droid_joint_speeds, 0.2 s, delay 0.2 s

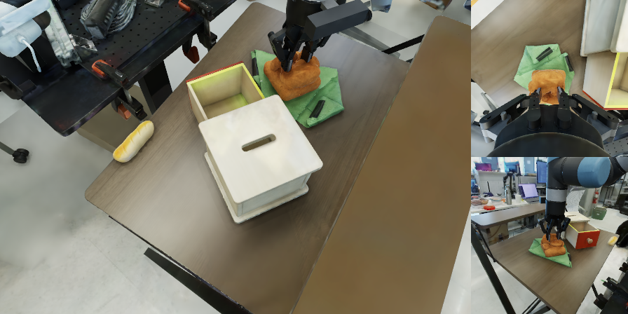R joints -180 -59 100 -131 -90 23, 616 132 75, 0 0 -100, -39 -92 0, 33. Camera 826 -281 537, -30 34 -89, 75 67 0

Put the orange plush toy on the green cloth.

[0.00, 0.00, 0.00, 0.01, 0.00, 0.00, 0.42]
